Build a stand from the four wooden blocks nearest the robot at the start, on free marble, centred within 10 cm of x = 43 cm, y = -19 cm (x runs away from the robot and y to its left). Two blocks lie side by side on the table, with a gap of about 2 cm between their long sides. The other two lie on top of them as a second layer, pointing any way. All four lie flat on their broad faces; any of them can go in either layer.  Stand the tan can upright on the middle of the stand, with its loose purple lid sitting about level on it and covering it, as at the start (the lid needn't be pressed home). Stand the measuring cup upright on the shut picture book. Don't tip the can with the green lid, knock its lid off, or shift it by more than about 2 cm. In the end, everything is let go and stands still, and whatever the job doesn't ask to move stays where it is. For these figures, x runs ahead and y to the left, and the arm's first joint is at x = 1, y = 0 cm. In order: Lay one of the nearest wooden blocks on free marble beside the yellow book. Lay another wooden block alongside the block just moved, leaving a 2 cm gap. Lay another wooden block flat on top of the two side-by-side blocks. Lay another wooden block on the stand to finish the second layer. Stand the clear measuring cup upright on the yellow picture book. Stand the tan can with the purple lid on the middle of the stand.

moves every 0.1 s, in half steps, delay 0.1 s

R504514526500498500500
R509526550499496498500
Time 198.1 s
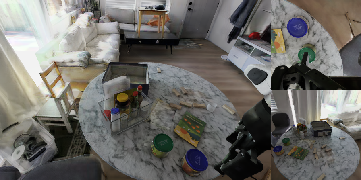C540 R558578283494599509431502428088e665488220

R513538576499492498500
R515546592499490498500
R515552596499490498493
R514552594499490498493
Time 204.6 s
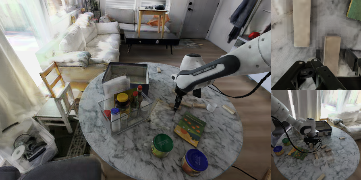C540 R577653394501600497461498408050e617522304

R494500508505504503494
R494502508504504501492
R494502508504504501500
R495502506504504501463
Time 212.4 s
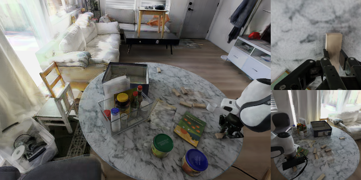C540 R628652344501600500514500401024e640493281

hold
hold
R500496500500500500514
R500494500500500500509
R500492500500500500509
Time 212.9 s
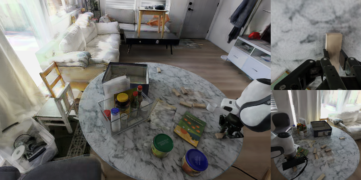C540 R628652344501600500513500401027e640493281

R501490498
R501476498
R501460498
R499434504500502500500
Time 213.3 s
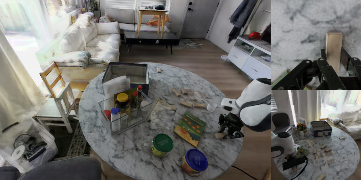C540 R628652344500600500513500401032e640493280

R497414511498504501500
R493416531496508501505
R488424550496510499505
R484444563496512499507
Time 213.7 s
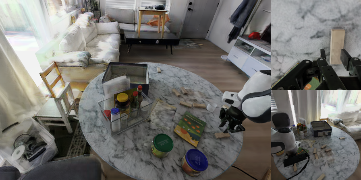C540 R627643349500600501512501401036e641491276

R482464572496514499500
R482480577495516497507
R481492583493516498500
R480502586493516498507
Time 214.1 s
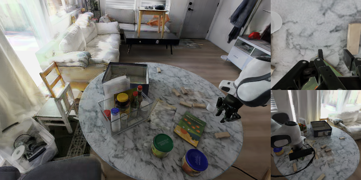C540 R624636361499600503507503400043e641491276

R481506589493516496500
R479510590493516496506
R480510592493516496500
R480510592494514495500
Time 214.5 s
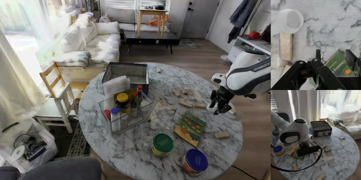C540 R621636374498600502501502400050e639495284

R482510591494514495500
R488508564494512495500
R490510557494512495500
R492508550494510494500
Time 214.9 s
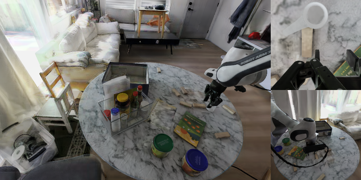C540 R618636387498600502496502400052e638501292

R494506548494510494500
R495506539494510494500
R499510532494508494500
R501514523494508494500
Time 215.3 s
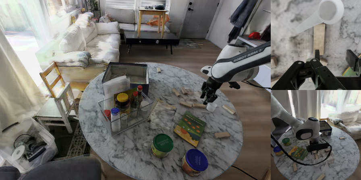C540 R616637393497600502494502400052e637505296

R503516518494508494500
R502516514494506494500
R504516513496506493500
R503514511496506493500
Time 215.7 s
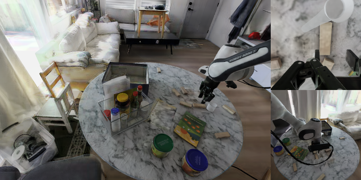C540 R615639397497600501492501400052e637508299

R503514511496506493500
R504508507496506493500
R507506502496506493500
R508502498496506493500
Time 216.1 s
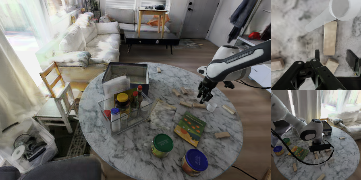C540 R614641399497600502491501400052e636510301

R509500495496504493500
R509500495496504493500
R508500493494504494500
R507500496496504495500
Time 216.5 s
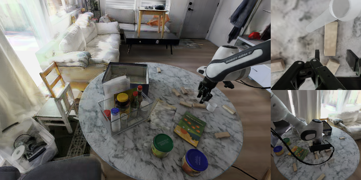C540 R615641399498600501490501400052e636510301

R503500497
hold
hold
R504500501
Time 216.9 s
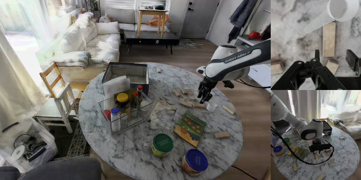C540 R615641399499600500488500401052e635510301

R504500501
hold
hold
hold
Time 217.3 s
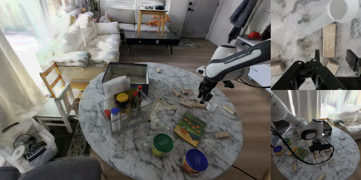C540 R615641399500600500489500401052e635511301

hold
R502530499500496500500
R504560501
R502556501
R500558508
